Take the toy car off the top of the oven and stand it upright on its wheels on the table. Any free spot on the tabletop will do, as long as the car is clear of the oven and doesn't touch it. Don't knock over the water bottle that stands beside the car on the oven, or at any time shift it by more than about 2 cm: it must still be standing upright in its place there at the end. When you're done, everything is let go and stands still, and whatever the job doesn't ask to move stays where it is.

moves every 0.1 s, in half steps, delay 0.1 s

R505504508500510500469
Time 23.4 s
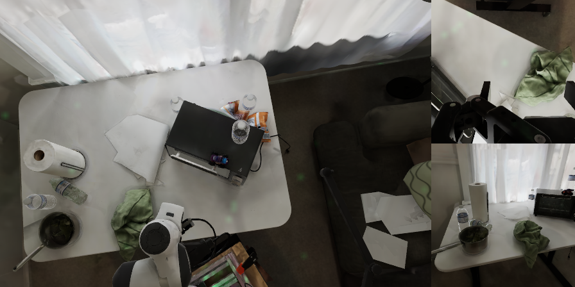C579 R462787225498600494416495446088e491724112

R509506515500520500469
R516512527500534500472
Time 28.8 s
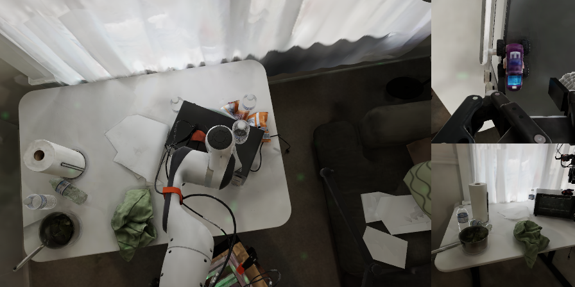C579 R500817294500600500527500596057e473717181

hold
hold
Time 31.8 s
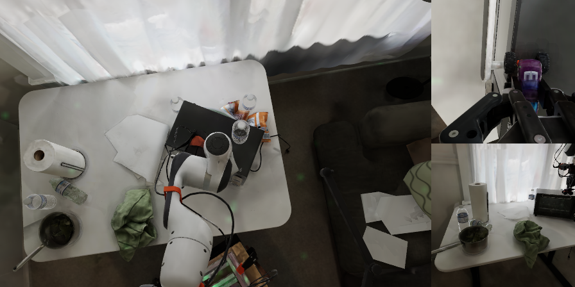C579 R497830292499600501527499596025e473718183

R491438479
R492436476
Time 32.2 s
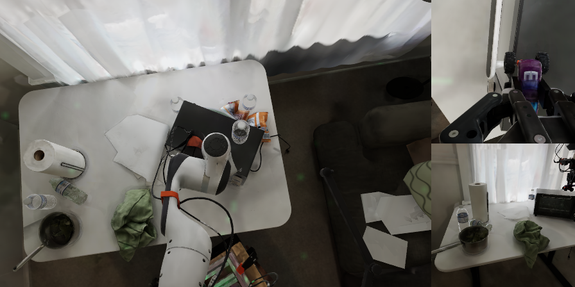C579 R495822291498600502526499596025e473716178

R505492488496502496490
R507502492494502496490
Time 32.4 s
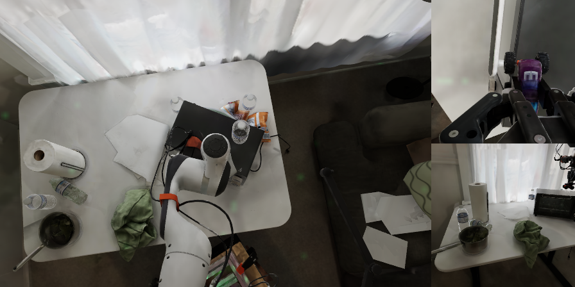C579 R494820290498600502526499597025e473716177

R507504492494502494490
R508502493496502494490
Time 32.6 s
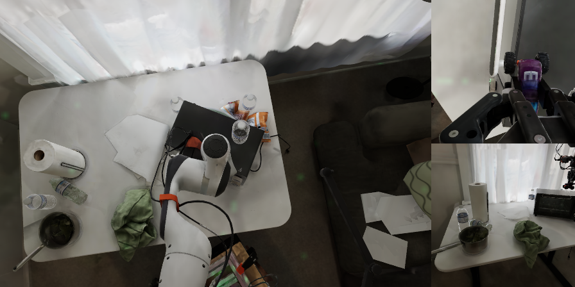C579 R495821290498600502526499597025e473716177

R506500498
R504500500
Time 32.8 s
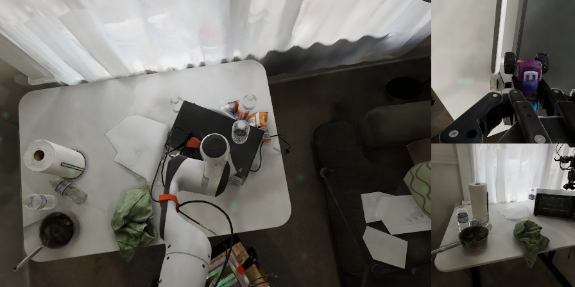C579 R495821289499600501526500596025e473716177

hold
hold
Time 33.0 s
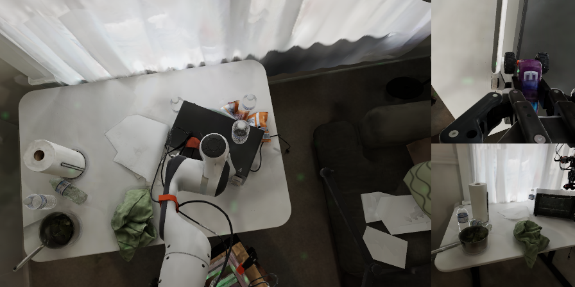C579 R495821289500600500527500596025e473716177

hold
hold
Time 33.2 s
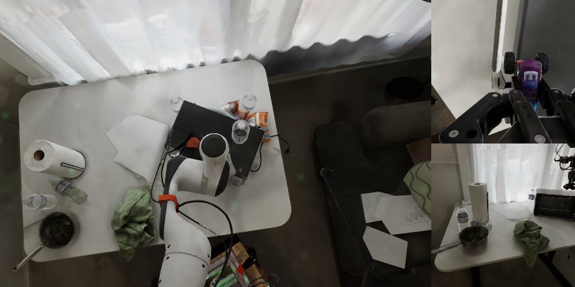C579 R495821289500600500527500596025e473716177

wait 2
R491498489
R484498473
R470498446
R457498423
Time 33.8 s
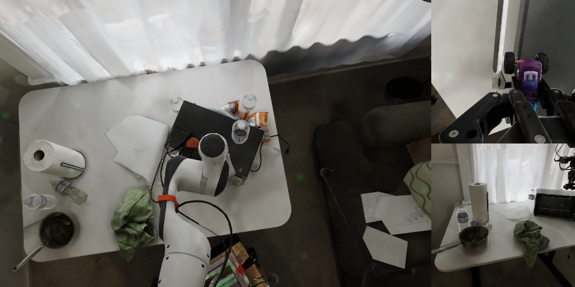C579 R494821288501600499527500596025e473715176

R463498430
R459502422
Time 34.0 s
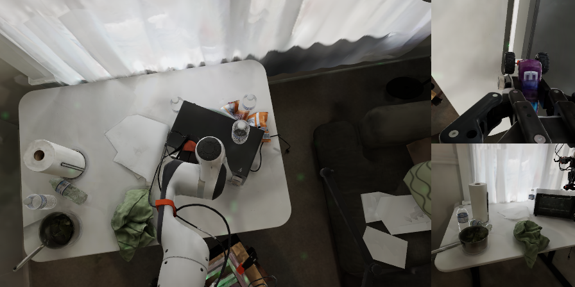C579 R492821284501600498527501596025e473715174

R457510417
R452516413
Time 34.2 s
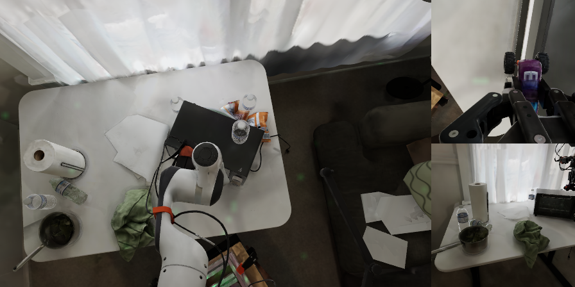C579 R489821278501600497527503596025e473713168

R450530413506500502490
R448540415508500501490
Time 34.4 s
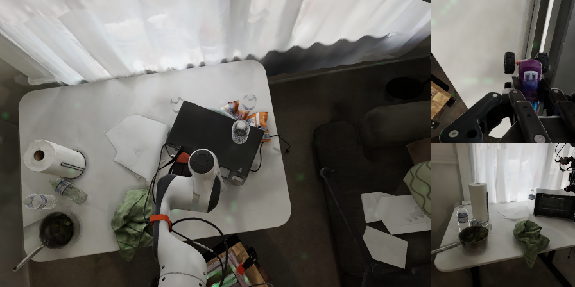C579 R487823273500600496527503596025e473712165

R451548417508500501490
R457560425508500501490
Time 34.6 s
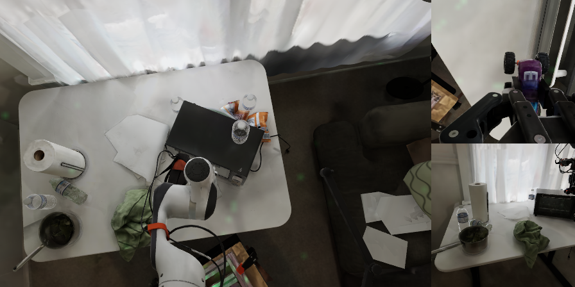C579 R483827266500600496528504596025e473712160

R462570434508498501490
R466576442508498501490
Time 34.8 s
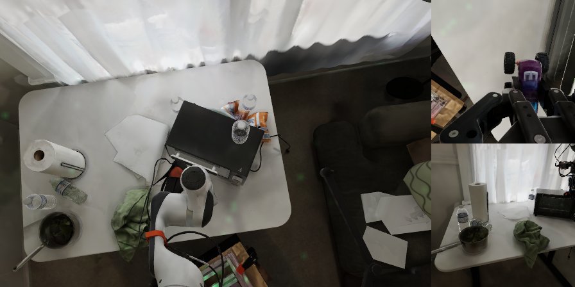C579 R480831261500600496527504596025e473711157

R473584454508500499490
R478588463508500499490
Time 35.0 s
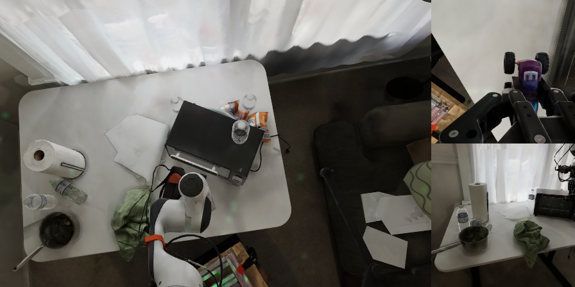C579 R478838257500600496527504596025e473711157

R480592471508500499490
R485600483508500499490
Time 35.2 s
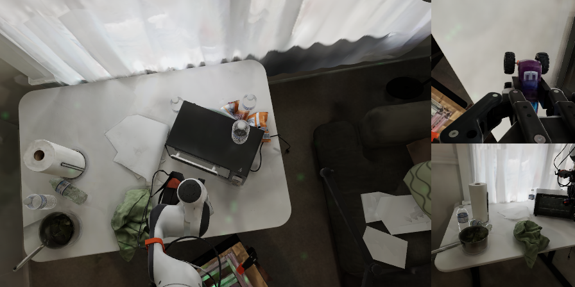C579 R477843254500600497527503596025e473712158

R489604491
R492608497
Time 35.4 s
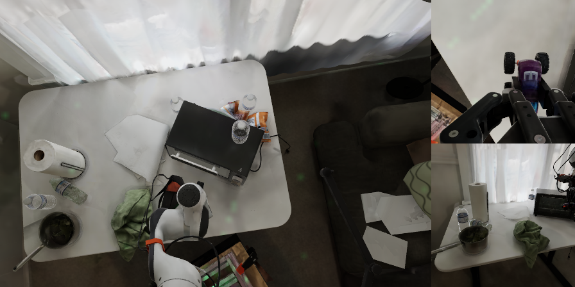C579 R476849253500600498527502596025e472712160

R494610500
R494610504
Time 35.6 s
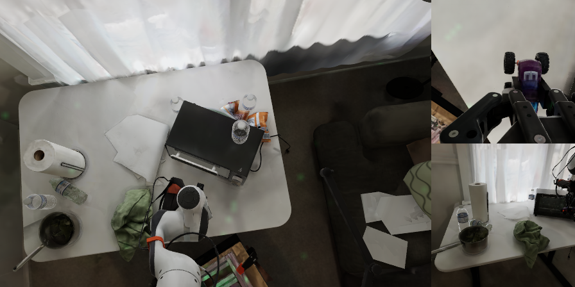C579 R476858252501600499526501596025e472713167

R494606504
R496598506
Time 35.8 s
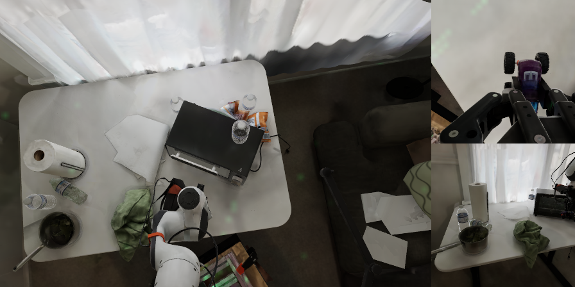C579 R475865252501600499528501596025e470715174

R498586506
R499570508
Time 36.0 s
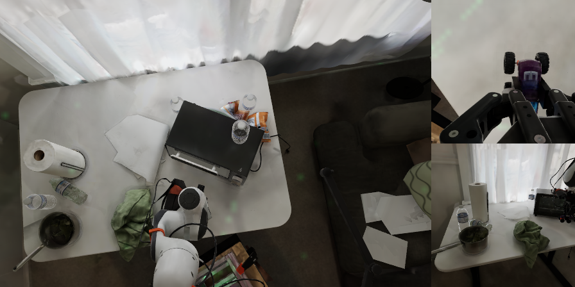C579 R475872252501600498528501596025e469717180

R499554510
R501544512
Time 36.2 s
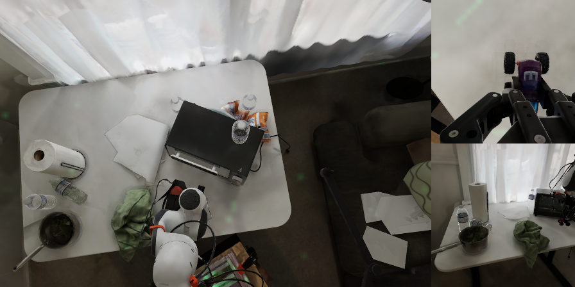C579 R475875251501600498528502596025e469718184

R501536514
R503532512
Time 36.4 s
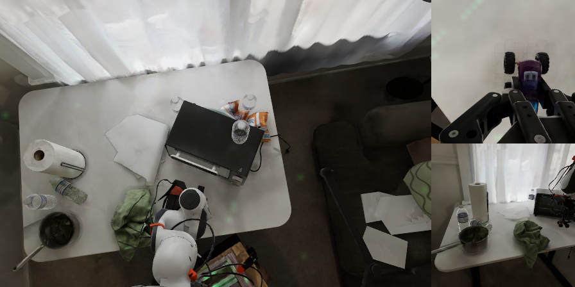C579 R475878252501600498528502596025e468720187

R505528512
R505528512
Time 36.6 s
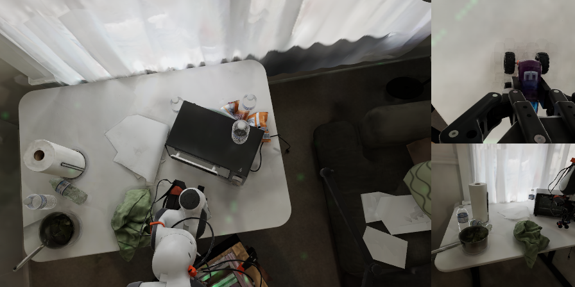C579 R474880252501600498528502596025e468721189

R507522510
R507520510
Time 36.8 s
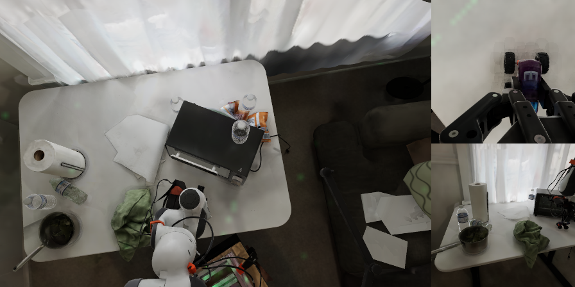C579 R474881252501600498528502596025e467721190

R507520510
R507516510
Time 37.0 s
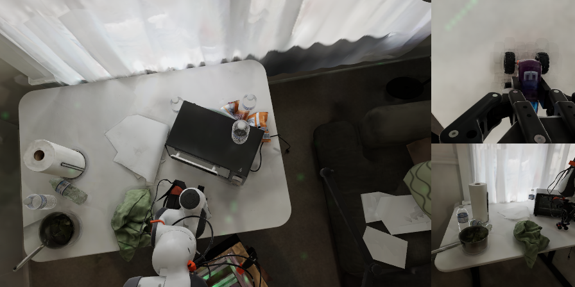C579 R474882252501600498528502596025e467722191

R507512510
R507508510
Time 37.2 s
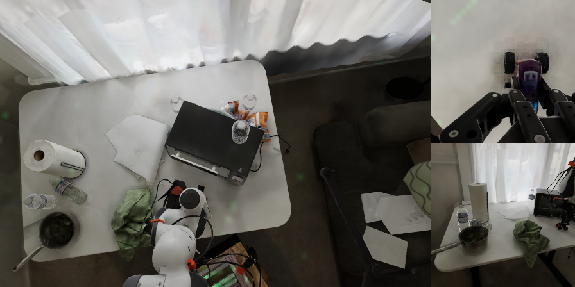C579 R474883252501600498528502596025e467723192

R507506508
R506506506
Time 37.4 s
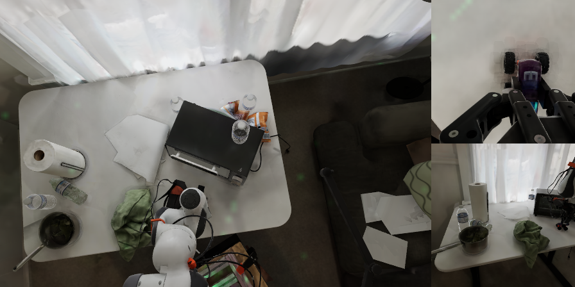C579 R475884253500600499528501596025e468723193

R504504504
hold
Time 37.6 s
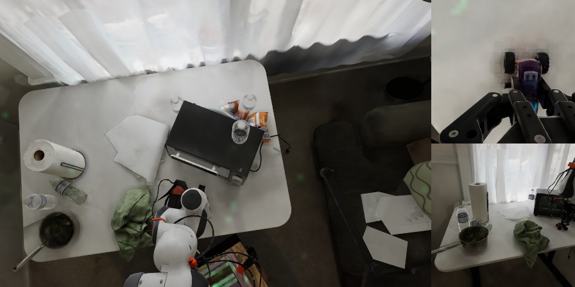C579 R475884253500600500527500596025e468723193

hold
R498502498
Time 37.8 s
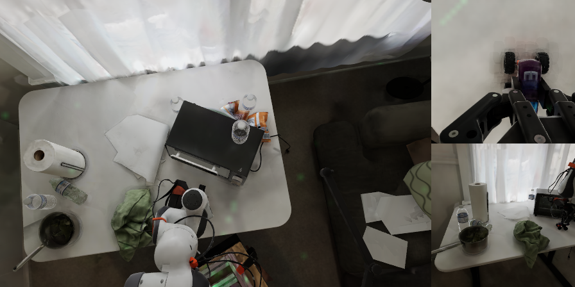C579 R475884253500600500527500596025e468723193

R498502498
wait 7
R500502498498500500522
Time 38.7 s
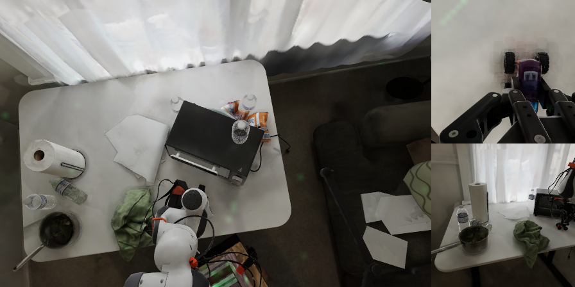C579 R475884253500600500527500596025e468723193

R500500500498500500522
R500498500498500500532
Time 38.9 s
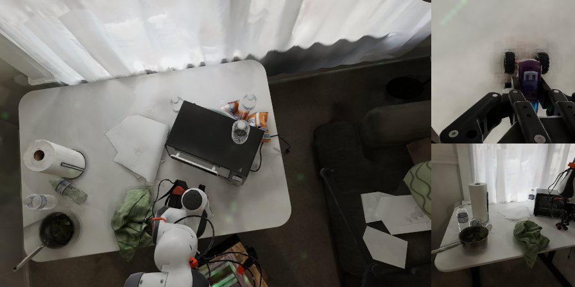C579 R475884253500600500527500596032e468723193

R500494502500500500525
R498472504500500500531
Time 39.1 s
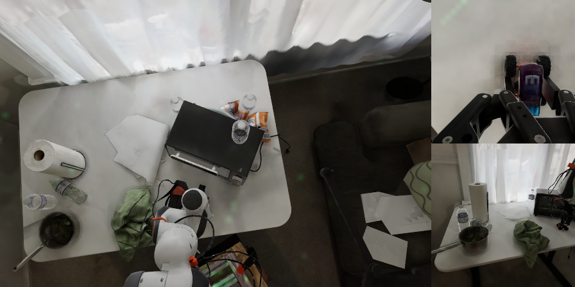C579 R475885252500600499527501596051e468724194

R498452506500500500521
R498418504500500500528
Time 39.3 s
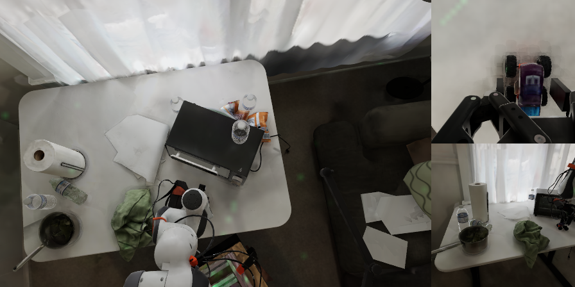C579 R475885253500600500527500596070e468723193

R500384502500500500518
R500370498500502500515
